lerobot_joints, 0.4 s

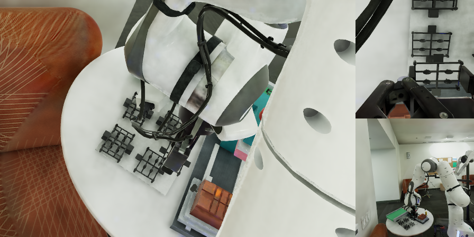R joints 8 22 -32 -144 27 162 81, 397 -229 61, 0 -4 -100, 77 -63 2, 62. Camera 0 197 702, 52 -50 -69, -30 -86 40
{"j1.pos": 7.6, "j2.pos": 22.2, "j3.pos": -31.7, "j4.pos": -144.2, "j5.pos": 27.0, "j6.pos": 162.2, "j7.pos": 80.6, "grip.pos": 71}

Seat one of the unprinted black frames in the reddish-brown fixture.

{"j1.pos": 9.4, "j2.pos": 9.3, "j3.pos": -45.3, "j4.pos": -152.7, "j5.pos": 13.2, "j6.pos": 158.8, "j7.pos": 80.3, "grip.pos": 25}
